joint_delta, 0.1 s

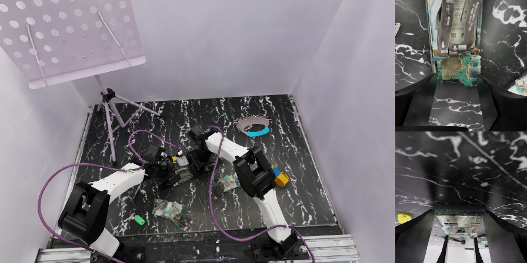R joints 35 131 102 -57 -11 101, 344 7 14, -5 18 -98, -92 -40 -2, 70. L joints -27 96 55 -25 18 35, 292 117 31, 19 -45 -87, -91 -41 1, 60. Camera -93 -18 974, 56 0 -83, -4 -100 -3

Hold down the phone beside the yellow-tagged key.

R499500497499497499493 L500510495522500499494
